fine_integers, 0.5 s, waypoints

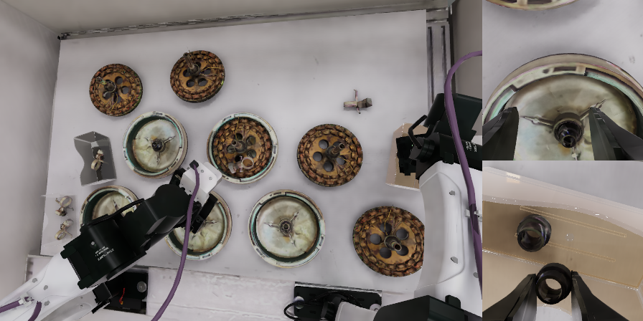R 361 -455 48, 9 -37 -92, -99 -10 -6, 23. L 253 10 126, 37 -30 -88, -62 -78 0, 46. Camera 292 -197 698, 9 19 -98, 2 -98 -19
36133,-45528,4799,21318,-19461,4749,2272,25287,975,12630,27360,-9609,6925,4562

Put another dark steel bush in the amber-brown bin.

34218,-45479,5103,21337,-19043,3935,3411,26667,721,14516,26960,-9322,8048,4612
